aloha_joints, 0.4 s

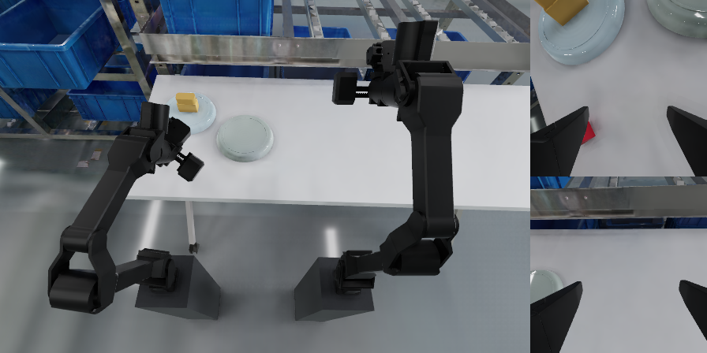R joints 1 81 108 -67 -1 0, 355 -245 279, 76 3 -65, 3 -100 -1, 86. L joints -7 69 61 -47 -4 30, 310 228 77, 57 0 -82, -47 -82 -33, 69. Camera -132 -14 718, 50 -1 -87, 1 -100 2
[-0.125, 1.201, 1.057, -0.824, -0.076, 0.517, 0.80, 0.019, 1.415, 1.882, -1.168, -0.015, 0.000, 1.00]

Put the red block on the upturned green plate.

[0.131, 1.263, 1.200, -1.011, -0.020, 0.105, 0.75, 0.019, 1.415, 1.882, -1.168, -0.015, 0.000, 1.00]
